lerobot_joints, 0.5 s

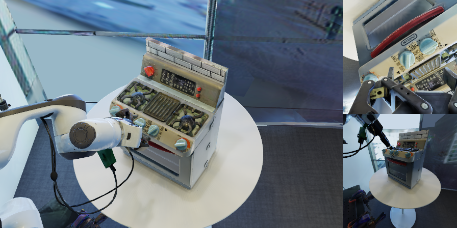R joints -20 -37 29 -158 65 160 -20, 492 36 410, 69 13 -71, 24 88 40, 88. Camera 21 -526 1338, 48 44 -76, 67 -74 0
{"j1.pos": -19.9, "j2.pos": -37.4, "j3.pos": 28.9, "j4.pos": -158.1, "j5.pos": 64.5, "j6.pos": 160.3, "j7.pos": -19.6, "grip.pos": 100}

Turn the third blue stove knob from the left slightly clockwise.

{"j1.pos": -20.7, "j2.pos": -37.6, "j3.pos": 29.7, "j4.pos": -158.4, "j5.pos": 66.1, "j6.pos": 161.1, "j7.pos": -20.8, "grip.pos": 100}
